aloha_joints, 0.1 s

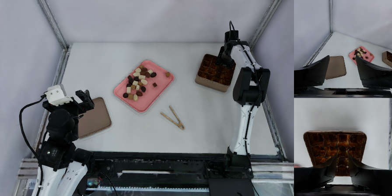R joints -4 136 118 -45 9 16, 541 -360 66, 44 -19 -88, -37 -93 1, 32. L joints -15 17 36 -24 -27 -13, 213 324 296, 97 22 -7, 23 -95 21, 90. Camera -178 35 946, 51 2 -86, 2 -100 -1
[-0.262, 0.290, 0.622, -0.413, -0.479, -0.233, 1.00, -0.075, 2.378, 2.066, -0.793, 0.156, 0.280, 0.35]

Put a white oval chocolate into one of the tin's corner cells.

[-0.262, 0.290, 0.622, -0.413, -0.479, -0.233, 1.00, -0.074, 2.351, 2.060, -0.786, 0.164, 0.279, 0.35]
